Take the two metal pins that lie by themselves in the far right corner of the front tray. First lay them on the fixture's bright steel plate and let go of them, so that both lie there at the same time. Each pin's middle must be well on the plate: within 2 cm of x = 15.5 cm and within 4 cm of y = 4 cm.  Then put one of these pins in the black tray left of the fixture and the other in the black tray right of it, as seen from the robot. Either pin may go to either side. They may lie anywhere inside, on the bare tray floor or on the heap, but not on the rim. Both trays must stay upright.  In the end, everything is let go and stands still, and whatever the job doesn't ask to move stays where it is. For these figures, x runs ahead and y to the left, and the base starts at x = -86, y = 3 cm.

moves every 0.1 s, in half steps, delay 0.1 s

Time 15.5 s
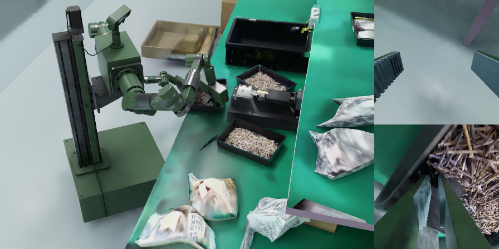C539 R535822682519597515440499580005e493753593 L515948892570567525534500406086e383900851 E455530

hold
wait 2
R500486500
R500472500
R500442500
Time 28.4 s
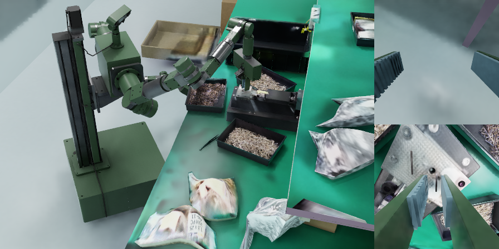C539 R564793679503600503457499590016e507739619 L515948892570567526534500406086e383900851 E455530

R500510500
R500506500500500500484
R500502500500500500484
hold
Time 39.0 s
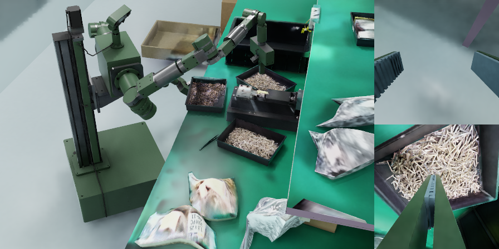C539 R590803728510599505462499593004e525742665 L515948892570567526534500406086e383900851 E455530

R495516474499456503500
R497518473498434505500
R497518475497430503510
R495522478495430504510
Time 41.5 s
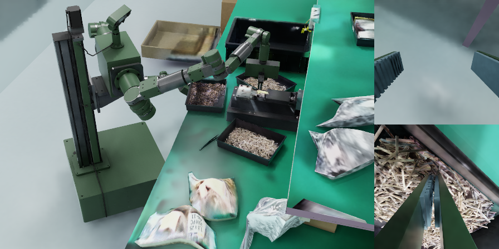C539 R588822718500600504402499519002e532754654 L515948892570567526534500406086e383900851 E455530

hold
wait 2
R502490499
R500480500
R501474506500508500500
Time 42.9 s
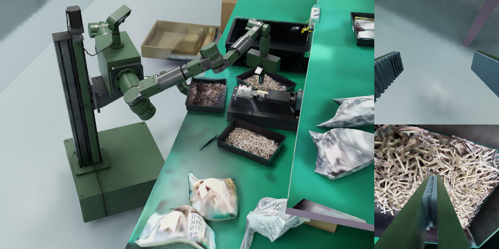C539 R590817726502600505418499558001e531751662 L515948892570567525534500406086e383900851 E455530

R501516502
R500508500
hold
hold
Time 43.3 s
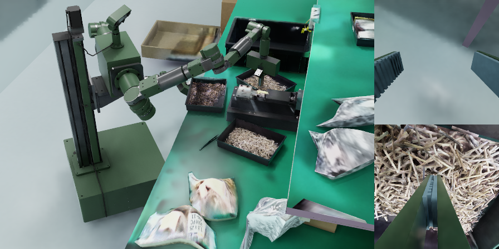C539 R590820727502600505419499558001e532752663 L515948892570567525534500406086e383900851 E455530

hold
R500500500501502497516
R500498500501502497516
R502486499502500499506
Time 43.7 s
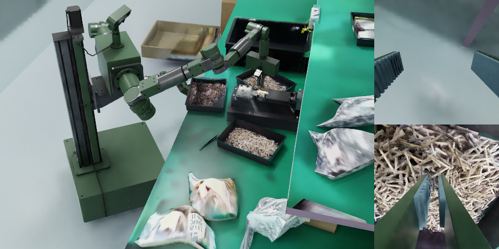C539 R590821727502600505419499558013e532752663 L515948892570567525534500406086e383900851 E455530

R500476500
R498448501
R500424500
R497414497499506498500
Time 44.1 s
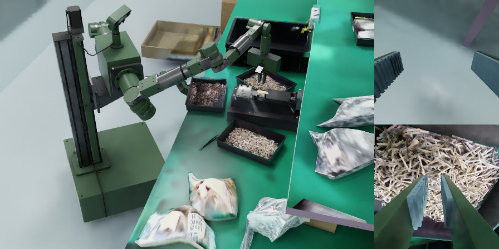C539 R591813725503600505419499559016e530749664 L515948892570567525534500406086e383900851 E455530

R494414492499512498500
R489424481499514498500
R484436470500516500500
R480448456500520500500
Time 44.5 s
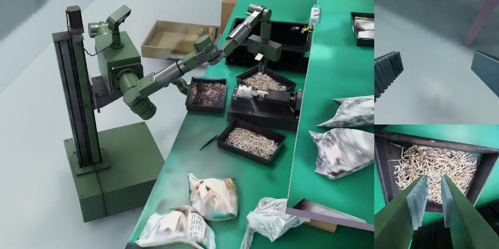C539 R589795723503600504424500565016e526743666 L515948892570567525534500406086e383900851 E455530

R476460447499522498500
R470472434500524500500
R464482426500528500500
R459490409500534500500
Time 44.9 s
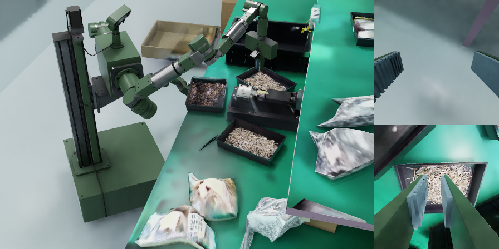C539 R583788711503600503437499577016e521738655 L515948892570567526534500406086e383900851 E455530

R452498394500538500500
R448500390500538500500
R447500388502534499500
R453496401501526497500
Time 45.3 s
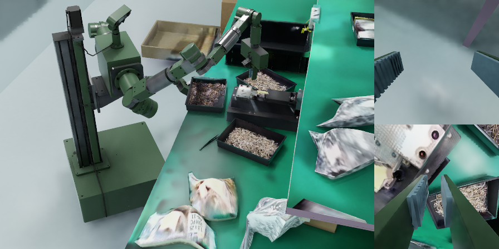C539 R572787689503600502460500592016e512735633 L514948893570567526534500406086e383900851 E455530

R458500412500516500500
R472506438502508499500
R482510464
R492514482
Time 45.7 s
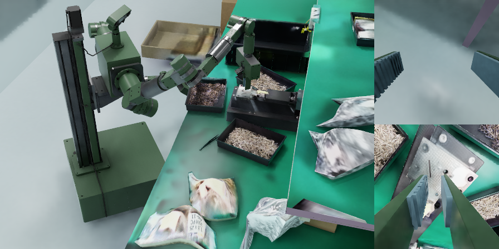C539 R564787672503600502470499595016e504737617 L515948892570567525534500406086e383900851 E455530

R498518495
R497512499
R498504501
hold
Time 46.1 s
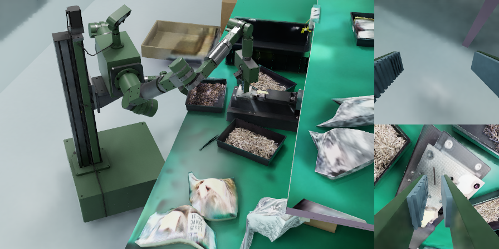C539 R563790671504600502470499595016e503738615 L515948892570567525534500406086e383900851 E455530

hold
R497510499500504500500
R495518498
R495516498
R496514500
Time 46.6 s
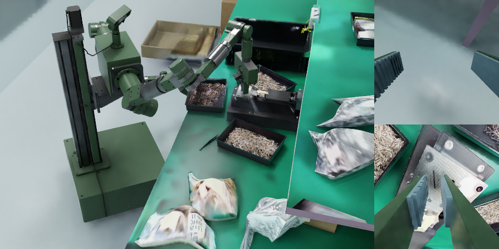C539 R563792671503600502471499596016e502739614 L515948892570567525534500406086e383900851 E455530

R497512499
R500510500
R500510500
R498510501
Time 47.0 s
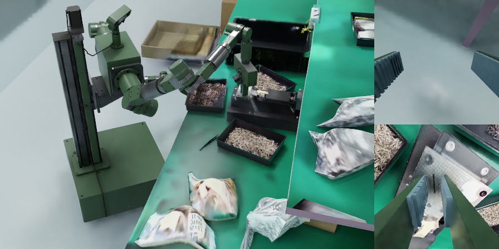C539 R562794671504600502471499596016e502739613 L515948892570567525534500406086e383900851 E455530

R498506501500500500484
R500502500500502500484
hold
hold
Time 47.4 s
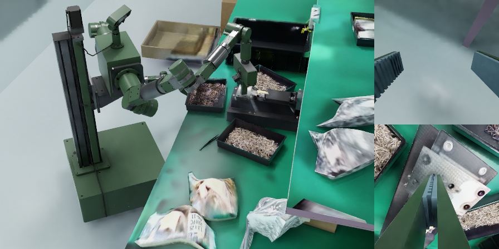C539 R562794671504600503471499596001e502739613 L515948892570567525534500406086e383900851 E455530

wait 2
R500494500
R499482498
R499470483
R500462471
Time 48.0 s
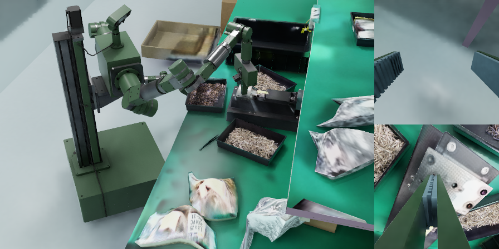C539 R562792670503600502472499596001e502739612 L515948892570567525534500406086e383900851 E455530

R500476443
R498492419
R497500402502500495500
R499502395502500495500
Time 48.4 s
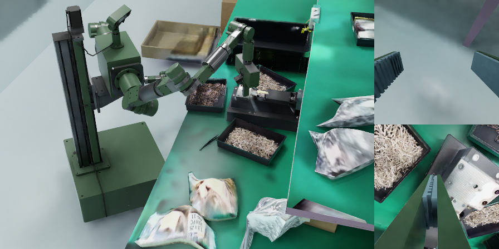C539 R562787657504600502471499596001e498741607 L514948893570567526534500406086e383900851 E455530

R499502402502502495500
R499506410502502495500
R498514422502500495500
R498522433
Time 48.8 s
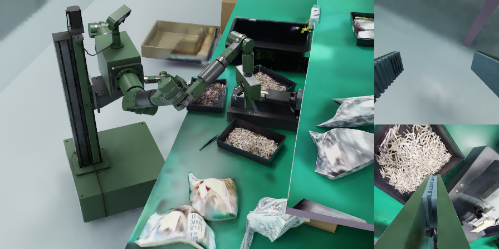C539 R562788636508600503471499596001e492749595 L514948893570567526534500406086e383900851 E455530

R499532444503502497500
R500540452
R501552462e480534470
R500558471501500497500e480536470
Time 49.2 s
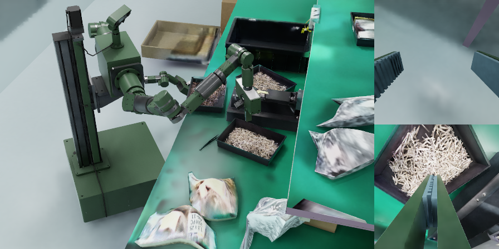C539 R562796624510599504471499596001e488757587 L515948893570567526534500406086e383900851 E455530

R501570482
R500580489
R498578496
R498572501
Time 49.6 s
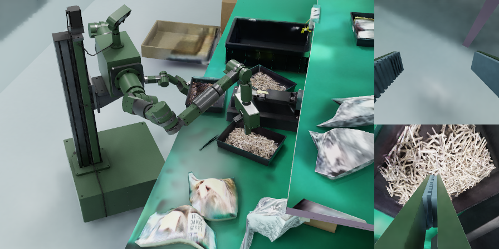C539 R562810620511599504471499596001e485765582 L515948892570567526534500406086e383900851 E455530

R500550500
R500530500
R499514503
R499504503
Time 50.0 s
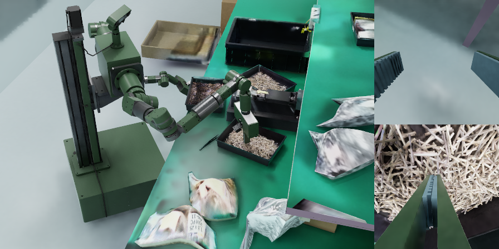C539 R562820620511599504471499596001e484770579 L515948892570567526534500406086e383900851 E455530

hold
hold
R500500500501500497516
R500498500501498497516
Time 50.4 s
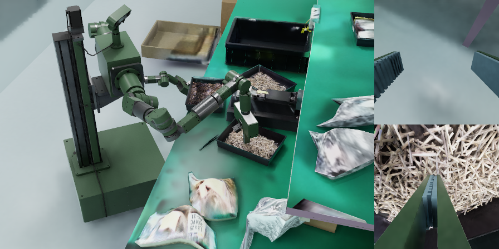C539 R562820620511599504471499596005e484771579 L515948892570567526534500406086e383900851 E455530

R500486500501498497506
R500476500
R496454500500500500517
R490434498500500500517
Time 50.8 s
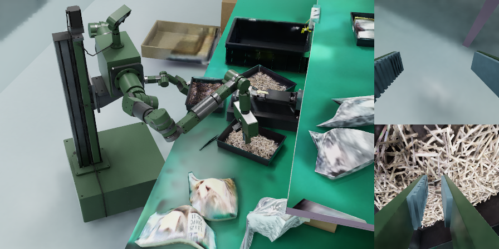C539 R562817620512599505471499596023e483770579 L515948892570567526534500406086e383900851 E455530

R482430495499500498525
R474432492499498498520
R464434488502498499512
R457436487502500499506
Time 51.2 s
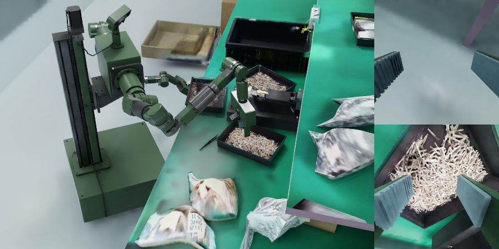C539 R557803618512599504471499596056e482765581 L515948893570567526534500406086e383900851 E455530

R467454491
R480470494
R489486496
R497498499e489490500
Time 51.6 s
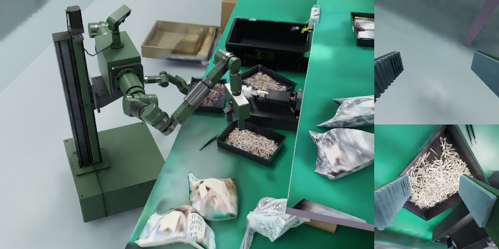C539 R551794617512599505471499596059e480764580 L515948892570567526534500406086e383900851 E455530

Re491490500
hold
hold
hold
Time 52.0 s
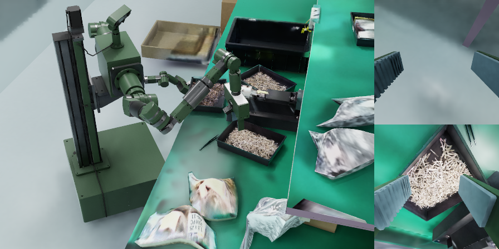C539 R551794617512599505471499596059e478763580 L515948892570567526534500406086e383900851 E455530

hold
hold
hold
hold
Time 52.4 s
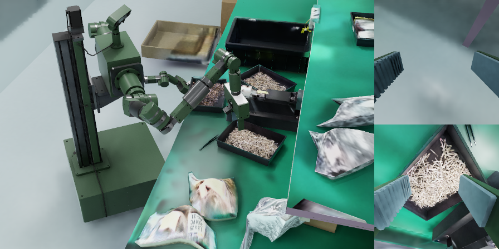C539 R551793617512599505471499596059e478763580 L515948892570567526534500406086e383900851 E455530

hold
hold
hold
hold
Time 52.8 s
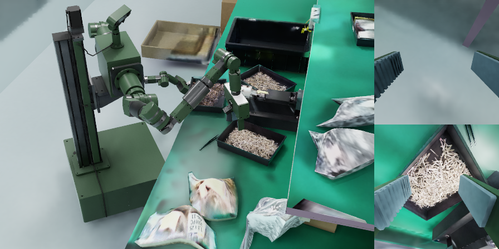C539 R551793617512599505471499596059e478763580 L515948892570567526534500406086e383900851 E455530

hold
hold
hold
hold
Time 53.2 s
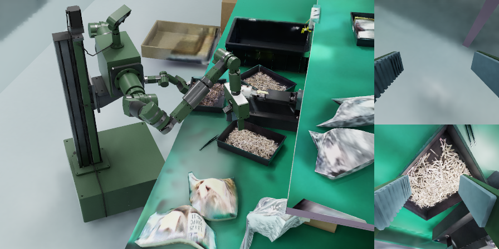C539 R551793617512599505471499596059e478763580 L515948892570567526534500406086e383900851 E455530

done
